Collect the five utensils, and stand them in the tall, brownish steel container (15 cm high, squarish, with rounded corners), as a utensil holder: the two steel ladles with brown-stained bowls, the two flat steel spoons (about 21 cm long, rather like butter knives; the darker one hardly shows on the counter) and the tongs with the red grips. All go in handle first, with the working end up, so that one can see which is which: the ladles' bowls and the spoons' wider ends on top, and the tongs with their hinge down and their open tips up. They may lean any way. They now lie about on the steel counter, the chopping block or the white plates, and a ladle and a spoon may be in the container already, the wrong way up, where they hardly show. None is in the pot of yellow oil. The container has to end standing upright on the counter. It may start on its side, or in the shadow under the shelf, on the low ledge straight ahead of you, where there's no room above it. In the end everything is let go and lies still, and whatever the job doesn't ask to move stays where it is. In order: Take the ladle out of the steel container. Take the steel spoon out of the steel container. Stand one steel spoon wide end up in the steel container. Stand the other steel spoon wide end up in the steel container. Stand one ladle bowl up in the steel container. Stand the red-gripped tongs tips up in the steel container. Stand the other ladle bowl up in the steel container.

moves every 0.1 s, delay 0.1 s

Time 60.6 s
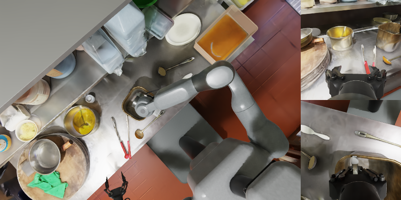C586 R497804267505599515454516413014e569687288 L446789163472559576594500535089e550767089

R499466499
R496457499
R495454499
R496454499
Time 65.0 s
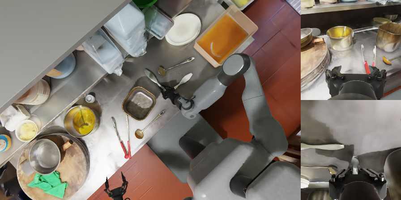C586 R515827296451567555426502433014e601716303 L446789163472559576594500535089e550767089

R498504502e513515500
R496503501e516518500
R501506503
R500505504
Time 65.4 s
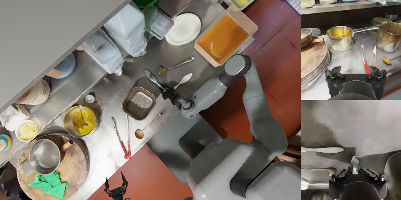C586 R515830296451567555426502433014e605721302 L446789163472559576594500535089e550767089

R498502503
R497499502e510509499
R496498502e510509500
R500500503
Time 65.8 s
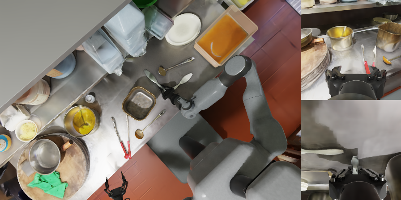C586 R514830296451567555426501433014e606723302 L446789163472559576594500535089e550767089

R499499503
R498498503
R498498502
R498498501
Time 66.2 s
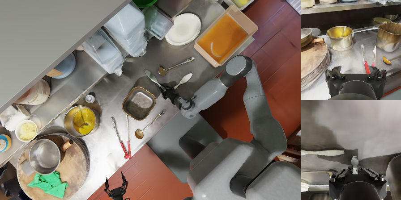C586 R514830297451567556426501433014e607724302 L446789163472559576594500535089e550767089

R498499501
hold
hold
hold
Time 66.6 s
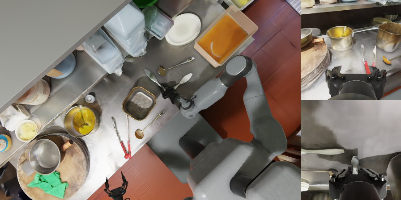C586 R514830297451567556426501433014e607724302 L446789163472559576594500535089e550767089

hold
R500500499500500501522
R500500499500500501522
R501501499499500500518
R501501499499500500505
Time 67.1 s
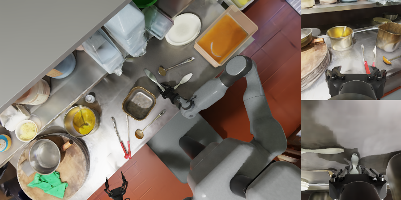C586 R514830297451567556426501433034e608724302 L446789163472559576594500535089e550767089

hold
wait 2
R507489494
R512478487
R520465482498502500500
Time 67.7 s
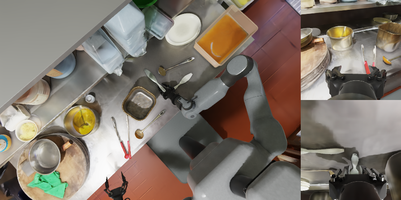C586 R516826294451567556425500433034e611722303 L446789163472559576594500535089e550767089

R526459481495505500500e530487505
R524471491490509501500e537493503
R521487503487513502500
R520498512486514501500
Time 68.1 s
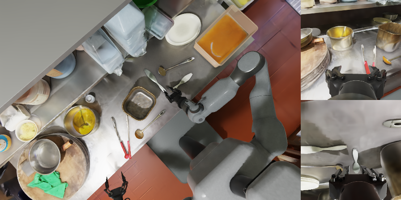C586 R526815290457574552418492443034e620718304 L446789163472559576594500535089e550767089

R517500512486514501500
R516500514487515501505
R516501514487515501505
R516502515487515501505e532503495
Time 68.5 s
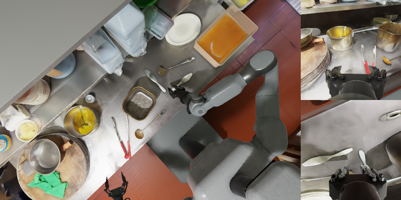C586 R533816294467584542408481466039e633717303 L446789163472559576594500535089e550767089

R517502516487514501500e532503494
R518503515486515502500
R518502516487515501500
R517502516487515501500
